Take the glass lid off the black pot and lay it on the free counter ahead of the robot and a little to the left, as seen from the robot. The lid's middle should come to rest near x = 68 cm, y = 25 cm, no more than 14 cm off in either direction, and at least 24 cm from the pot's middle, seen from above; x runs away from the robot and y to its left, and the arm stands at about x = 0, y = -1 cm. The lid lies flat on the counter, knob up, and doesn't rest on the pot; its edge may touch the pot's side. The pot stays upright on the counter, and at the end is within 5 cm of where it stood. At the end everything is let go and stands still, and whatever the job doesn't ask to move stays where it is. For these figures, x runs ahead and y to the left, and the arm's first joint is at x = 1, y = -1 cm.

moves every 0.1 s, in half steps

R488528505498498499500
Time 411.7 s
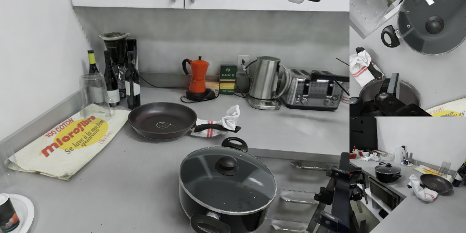C527 R556504354489598517429504429088e670446287

R477554510496498498500
R477554510
R472570510495496497500
R468578510495496497500
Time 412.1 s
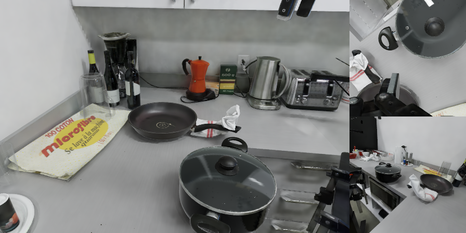C527 R553511355491598515430504429088e666444290

R466586509495494497500
R463594510493494496500
R464598508493492496500
R463600510491492495500
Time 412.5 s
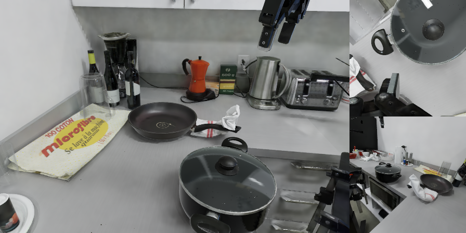C527 R549524357493599512431504428088e659440295

R474574507495494497500
R475574505493494496500
R475576505495492497500
R473586509493492496500
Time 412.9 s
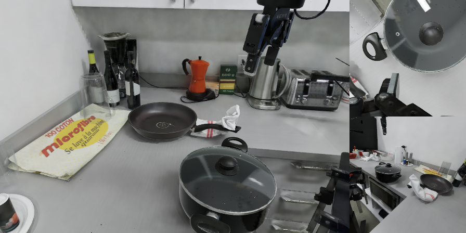C527 R545535358495599509433503426088e651437301

R481568506495494497500
R482574509495494497500
R482578509495492497500
R481586510495492497500
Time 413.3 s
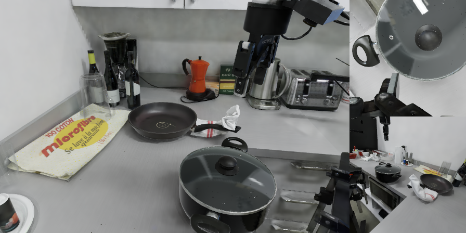C527 R542546359497600506434502425088e643435306

R488570510495494497500
R490566511495494497500
R493556510496494498500
R493550510496494498500
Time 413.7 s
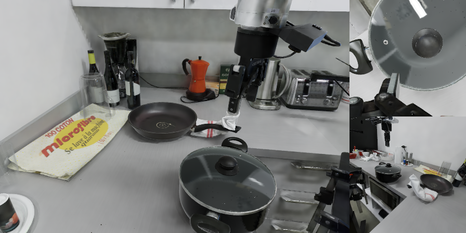C527 R540556359498600503436501423088e636435312

R493546510498494499500
R494536508
R495530509498496499500
R497524510
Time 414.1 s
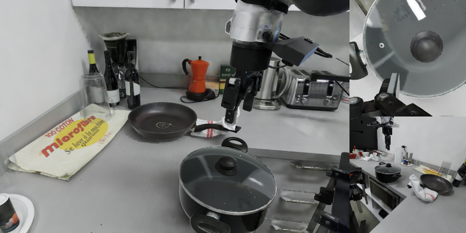C527 R540562359499600501436500423088e632435315

R497520510501496498500
R495520509501494498500
R495518509
R494520511500494500500
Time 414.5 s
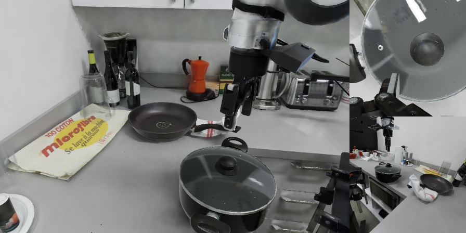C527 R539565359500600500437500422088e630435317

R496514512
R497508510
R497502510
R497500510
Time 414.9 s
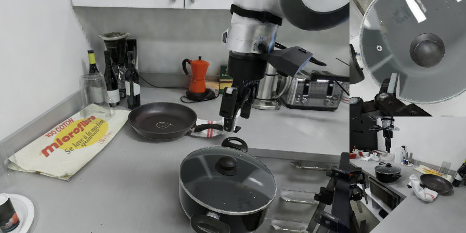C527 R539566360500600500438500422088e628435318

R497498510
R498498508
R499500506
R500500504
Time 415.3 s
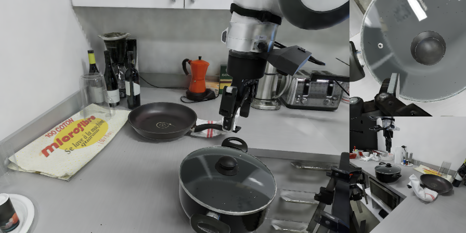C527 R539566360500600500438500421088e628435318

hold
hold
hold
hold
R500526500
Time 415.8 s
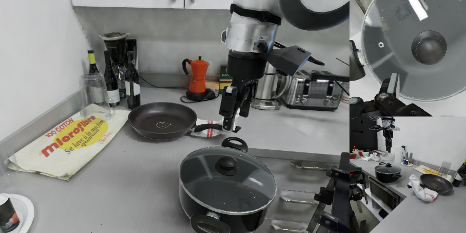C527 R539566361500600500439500421088e627435318

R499550502
R502574501
R504590500
R506594497
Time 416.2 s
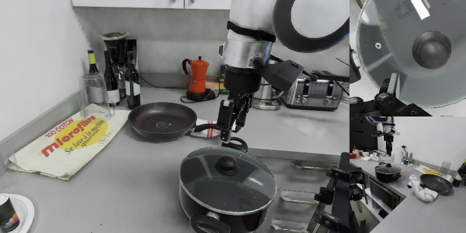C527 R538575362499600501441500420088e622437323

R506594497499506497500
R505588496499506497500
R505584496499506497500
R505570496500506500500
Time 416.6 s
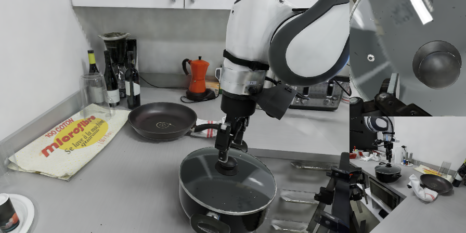C527 R539588361500600500441500419088e614440330

R504558497500506500500
R504536502500508500500
R504520502501508498500
R503508504501506498460
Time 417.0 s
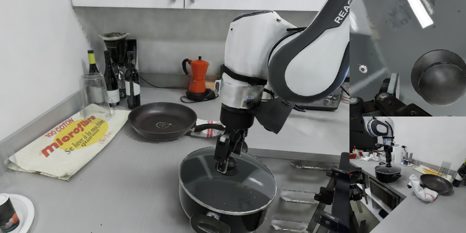C527 R539594361500600499441500420086e609442334

R501502503503506499460
R503500504503506499460
R504502502503506499460
R504500502500506500460
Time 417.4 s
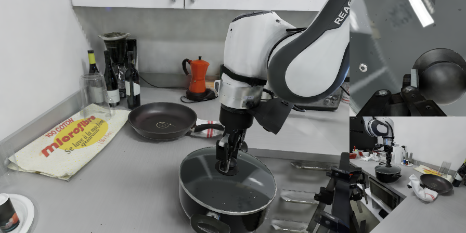C527 R539594361500600500441500420050e609442334

R504500502500506500460
R504500500500506500460
R504500500500506500460
R504486500500506500460
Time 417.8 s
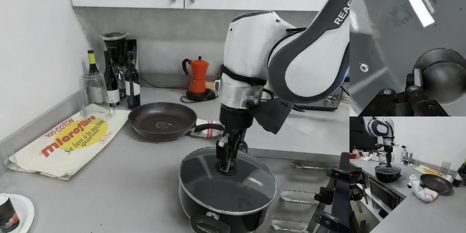C527 R538594361500600500440500420047e609442334

R504474500
R504448500
R504424500
R505410498
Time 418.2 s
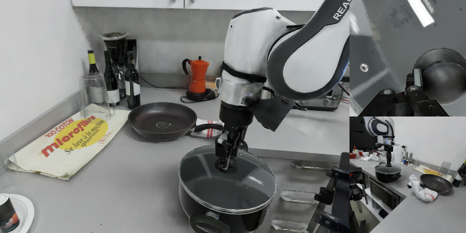C527 R538591362500600500437500423047e611441333

R506402497
R505418491501494498490
R506438489501494498490
R506458488499494497490
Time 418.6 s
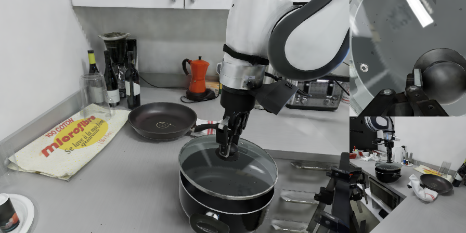C527 R538584363500600501436500423047e616439328

R509470487499494497490
R509474487498494499490
R506474488498494499490
R506476489
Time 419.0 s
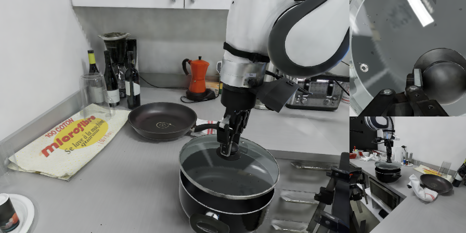C527 R538582362500600500437500422047e617438327

R505480494
R505488498
R504496500
hold
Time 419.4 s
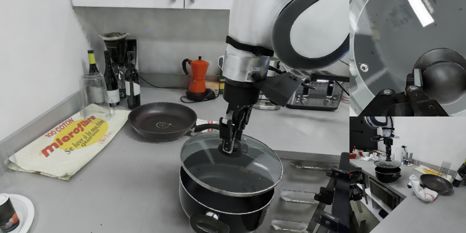C527 R539580361500600500439500421047e619437325

R499504502
R499504502
R496504503
R496504503
R496504503
R496504503
R496504503
R496504503
R496504503
R496504503
R496502503
R496502503
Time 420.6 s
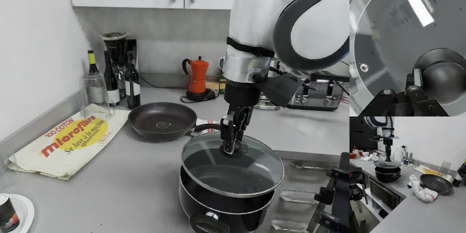C527 R540580361501600500438500421047e619437325

R494500503
R494500503
R495500502
R496500503
hold
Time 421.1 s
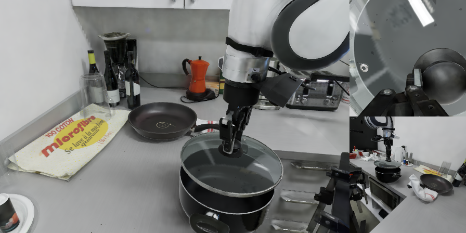C527 R539580361500600500438500421047e619438326

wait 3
R470498502
R440496503
R442496504
R428498501
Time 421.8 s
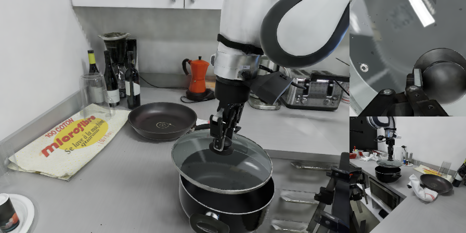C527 R532579362498600500439499421047e616439327

R421500500
R422500498501502494490
R415498499500502491490
R411498499500502491490
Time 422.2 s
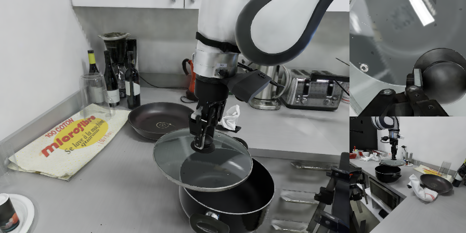C527 R520578363497600500440498420047e610441331

R414500501500504491490
R411502502500504491490
R409504502500504491490
R415504503502504492490
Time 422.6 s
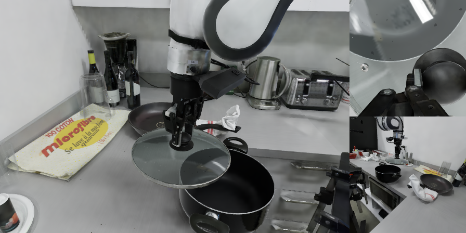C527 R507577363497600499440498420047e602446336

R412506504502504492490
R411508503502502492490
R417510504502502492490
R412514504503504490490
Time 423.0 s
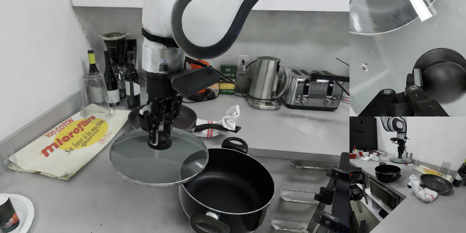C527 R494577364496600499440497420047e595451339

R411518506503504490490
R416520506503504490490
R414528510503504490490
R411536510505504491490
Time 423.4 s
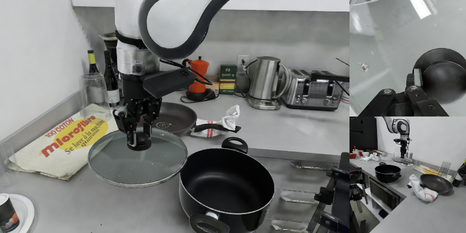C527 R481579364497600498440497420047e586459342

R418538510505504491490
R423552510505504491490
R428566508505504491490
R437568508505504491490
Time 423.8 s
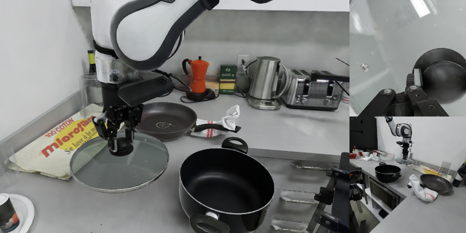C527 R469585365496600498440496420047e578469344

R449582507505504491490
R461592505505504491490
R472592506506504489490
R482598504507504490490
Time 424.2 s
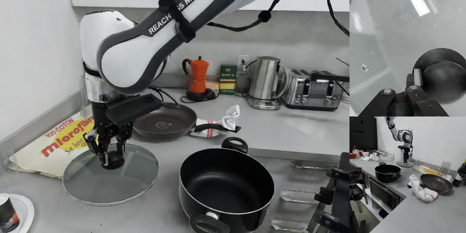C527 R463596366497600497440496420047e571480345

R487596503506504492490
R493590501506504492490
R493578501507504495490
R493566501508504497490
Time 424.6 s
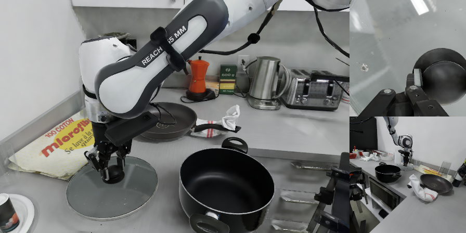C527 R462608366499600497440497420047e567489345

R495556502508504497490
R497546501508504497490
R497538501506502497490
R500532500508502497490
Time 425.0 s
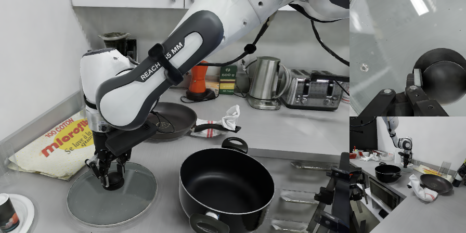C527 R462613366499600497439497421047e566493346

R500532500508502497490
R501532498508502497490
R503532499506502497490
R503532499506502497490
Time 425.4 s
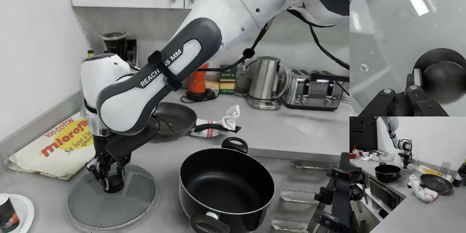C527 R461616366499600497439497421047e565495346

R503526499506502497490
R503520499506502497490
R503516499508502497490
R504512497508502497490
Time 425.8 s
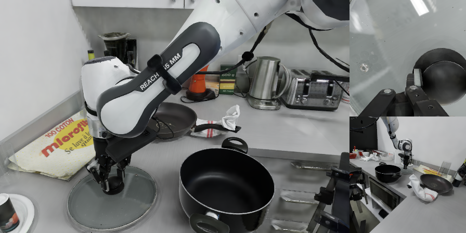C527 R461617367499600497439497421047e565497346

R504512497507502495490
R506512497507502495490
R506512497506502497490
R505508498
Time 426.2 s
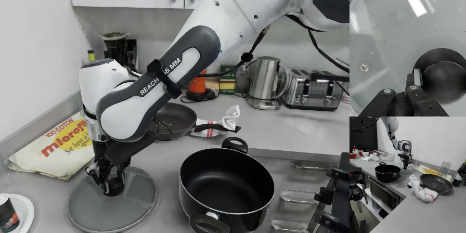C527 R461619366500600500439499421047e565497345

R504504500
R504502502
R504502502
R504502502
R504502502
R504502502
R504502502
R504502502
R504502502
R504502502
R504502502
R504502500
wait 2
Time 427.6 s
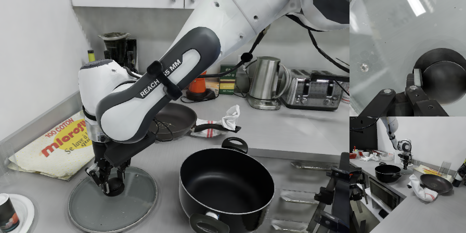C527 R461619366500600500438500421047e564497344

hold
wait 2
R503502499499500497540
R503502499499500497540
R503498499499500497540
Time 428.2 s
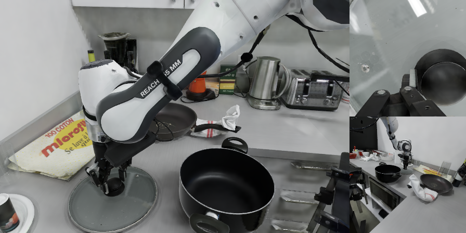C527 R462619367500600500438501421060e564497344

R501496498500500500532
R499462497500500500523
R498430495500500500513
R498388495
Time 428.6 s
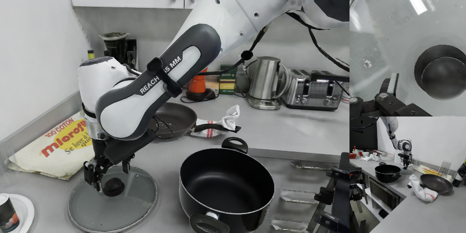C527 R461616367500600501438501421088e565495344

R504358493
R509358487
R515370483
R519414481495500497500
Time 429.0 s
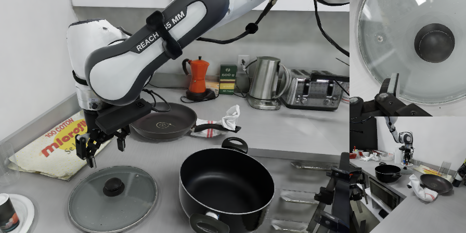C527 R459597369500600503438502421088e568486343

R519454481494500499500
R517482480492500498500
R515496479492500498500
R511496479494500499500
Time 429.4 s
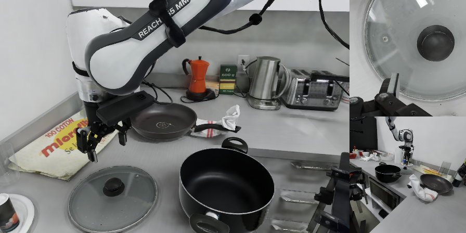C527 R461594369501600503438503421088e569483343

R508492480493500501500
R506488483
R503488490
R502492496
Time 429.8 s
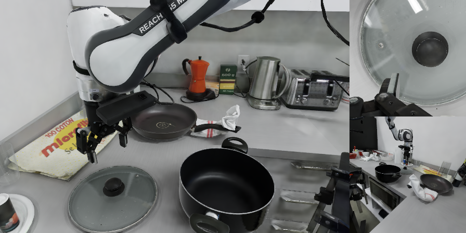C527 R462593366501600500438501422088e570482343

hold
hold
R497504501
R496504503
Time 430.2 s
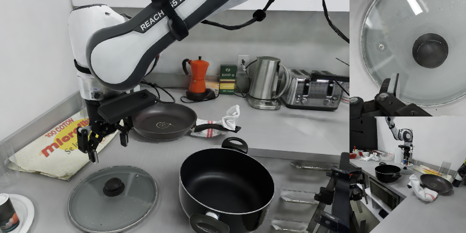C527 R462593366501600500438500421088e570481343

R495502502
R495502502
R495502502
R495502502
R495502502
R495502502
R496502500
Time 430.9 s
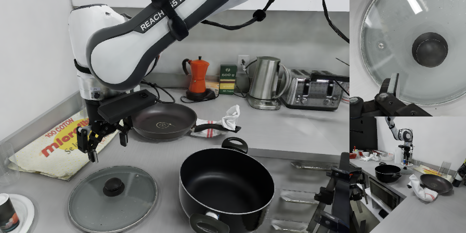C527 R462592366500600500439500421088e570481343

R497502501
hold
hold
hold
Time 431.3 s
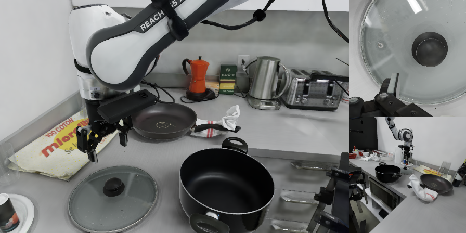C527 R462592366500600500439500421088e570481343

hold
hold
hold
hold
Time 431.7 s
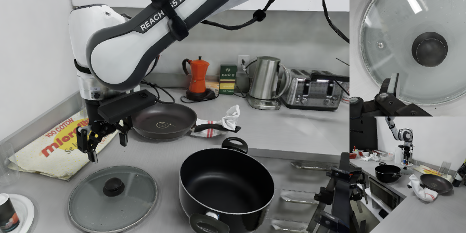C527 R462593366500600500439500421088e570481343

hold
hold
hold
hold
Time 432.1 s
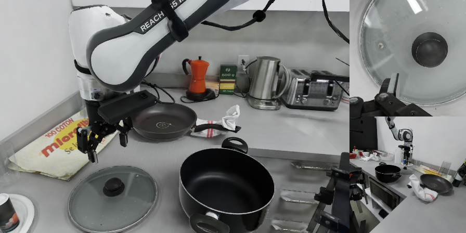C527 R462593366500600500439500421088e570481343

done
